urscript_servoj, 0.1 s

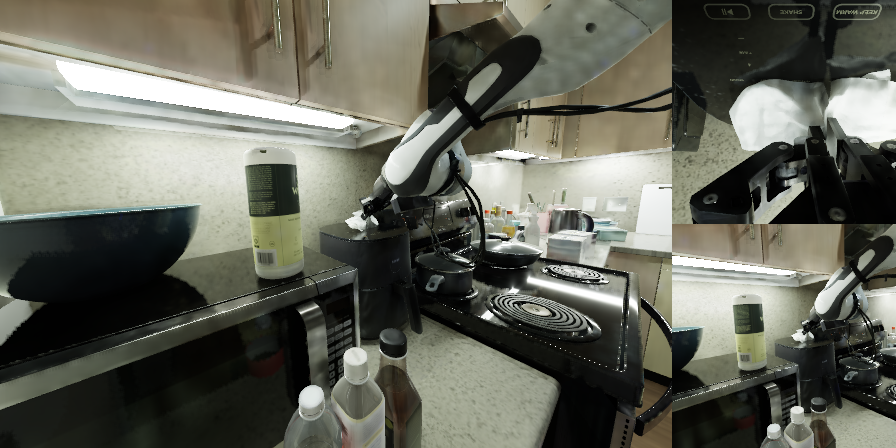R joints -2 12 -2 -117 6 179 -8, 755 -64 338, 75 -6 -65, 4 100 -5, 10. Camera 258 408 420, 81 -57 -15, -58 -81 -5
servoj([-0.0342, 0.2169, -0.0403, -2.0387, 0.1048, 3.1204, -0.1385])
rq_move(227)

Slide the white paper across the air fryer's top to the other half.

servoj([-0.0775, 0.2359, -0.0295, -2.0206, 0.1113, 3.1112, -0.1940])
rq_move(255)
